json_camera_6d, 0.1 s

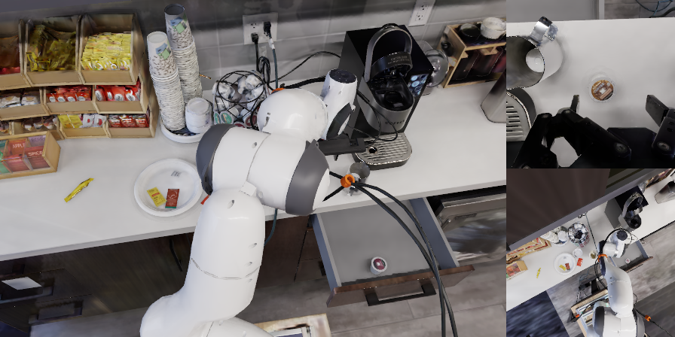R 215 -27 1209, -1 59 81, -99 9 -8, 84. Camera 1078, -1 -58 -81
{"arm": {"position": [0.215, -0.027, 1.209], "rotation": [0.125, 0.803, -0.583, -0.992, 0.093, -0.085], "gripper": 0.084}}

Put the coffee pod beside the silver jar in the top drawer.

{"arm": {"position": [0.219, -0.030, 1.221], "rotation": [0.123, 0.806, -0.578, -0.992, 0.103, -0.068], "gripper": 0.084}}
